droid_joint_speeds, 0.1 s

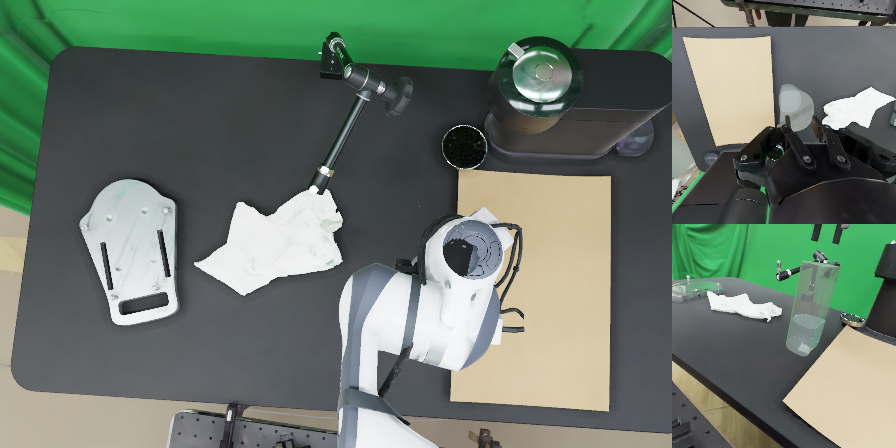R joints 4 -12 -15 -138 -3 127 -11, 452 -84 265, -1 0 -100, -4 100 0, 37. Camera 331 45 1426, 16 3 -99, 13 -99 -1

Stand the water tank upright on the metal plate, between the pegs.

[-0.01, 0.05, 0.01, 0.04, -0.01, -0.04, 0.01, 0.54]
